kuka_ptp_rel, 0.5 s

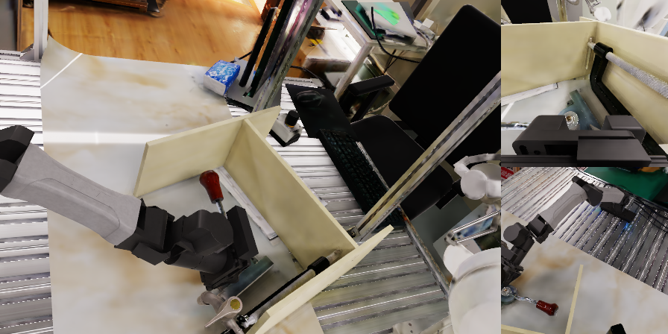R joints -18 155 129 -3 -13 -7, 674 -178 33, 89 -4 -46, -4 -100 0, 19. Camera 325 -509 765, 45 57 -68, 89 -30 34

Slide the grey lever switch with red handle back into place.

PTP_REL {A1 -0.01, A2 -0.10, A3 -0.24, A4 0.15, A5 -0.01, A6 0.00}
GRIP(20.0)
